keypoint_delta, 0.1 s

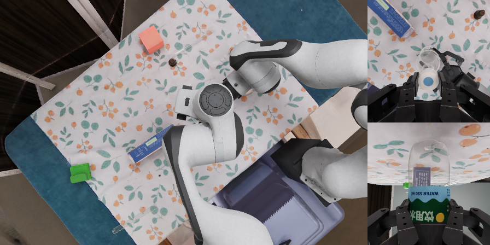R 68 1154 69, -72 34 -61, 65 0 -76, 47. L 67 981 68, 0 100 0, 19 0 98, 30. Camera 1247, 0 100 3, 100 0 0

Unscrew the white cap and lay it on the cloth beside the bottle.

R500504500528502469476501531 L499501497494500472506500529
